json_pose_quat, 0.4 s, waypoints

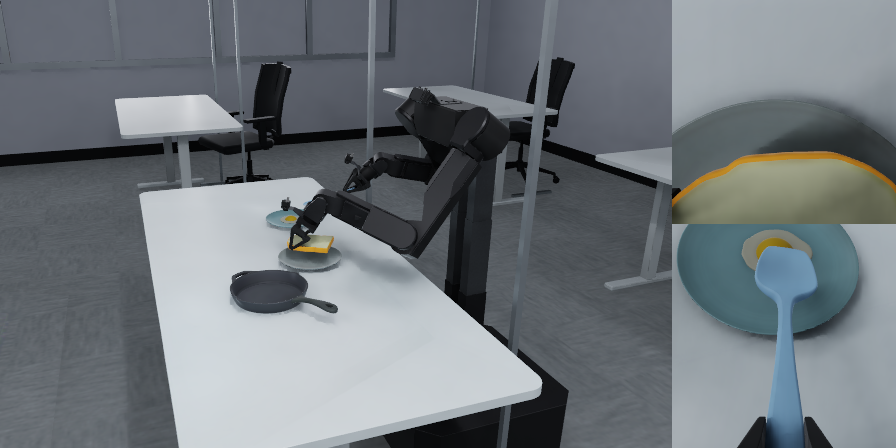R 201 -371 127, 69 -32 -65, -33 -94 11, 16. L 479 -87 65, 46 -26 -85, -49 -87 1, 89. Camera 971 1696 796, -31 -89 -34, -94 33 0
{"right": {"position": [0.201, -0.371, 0.127], "rotation": [0.120, 0.899, -0.129, 0.400], "gripper": 0.016}, "left": {"position": [0.479, -0.087, 0.065], "rotation": [0.073, 0.930, -0.244, 0.265], "gripper": 0.089}}

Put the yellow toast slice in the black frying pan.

{"right": {"gripper": 0.000}, "left": {"position": [0.543, 0.008, 0.074], "rotation": [0.030, 0.978, -0.014, 0.207], "gripper": 0.084}}
